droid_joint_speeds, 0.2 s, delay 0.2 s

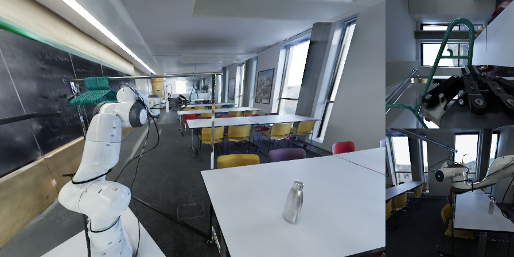R joints 27 24 12 -75 -94 82 9, 173 -693 644, -85 -52 1, -1 0 -100, 8. Camera -514 35 732, 65 -70 -28, -74 -67 -3

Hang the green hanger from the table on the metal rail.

[-0.01, 0.00, 0.00, 0.00, 0.00, 0.00, 0.00, 1.00]
